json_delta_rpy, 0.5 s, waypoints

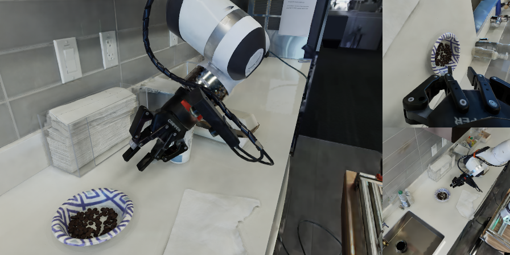R 521 123 139, 45 62 -65, 40 51 76, 36. Camera 237 459 435, 39 -80 -46, -89 -45 2

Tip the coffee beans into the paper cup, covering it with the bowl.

{"arm": {"position": {"x": -2.9, "y": -1.7, "z": -4.0}, "rotation": {"roll": -0.7, "pitch": -0.3, "yaw": -0.2}, "grip": 0.42}}
